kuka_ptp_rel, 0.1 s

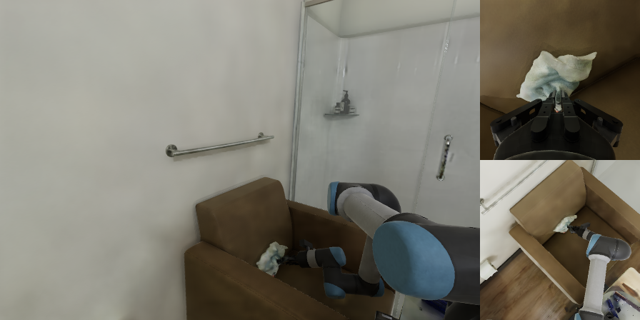R joints -238 9 72 -209 -34 -6, 626 -366 -305, 88 15 -45, -16 -80 -58, 10. Camera 150 542 448, 62 -75 -23, -77 -64 2

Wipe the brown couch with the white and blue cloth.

PTP_REL {A1 -0.01, A2 -0.04, A3 0.08, A4 -0.03, A5 0.00, A6 -0.01}
GRIP(0.0)
